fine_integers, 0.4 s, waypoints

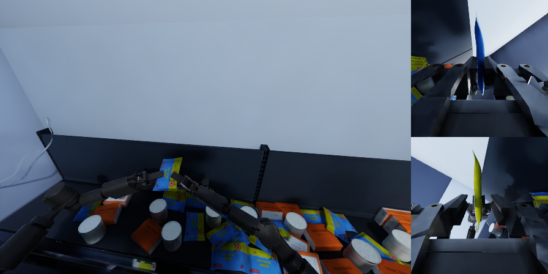R 515 103 275, 53 84 12, 45 -15 -88, 42. L 532 169 274, 16 -95 25, -45 15 88, 8. Base. Camera 107 -1 653, 90 -1 -44, 0 -100 1
51457,10280,27530,-15054,640,-8449,4154,53222,16919,27436,13222,-1788,5128,812,0,0,0

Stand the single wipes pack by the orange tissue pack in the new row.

51771,10816,27680,-15048,640,-8434,4330,53230,16910,27426,13235,-1796,5134,232,3,0,-1
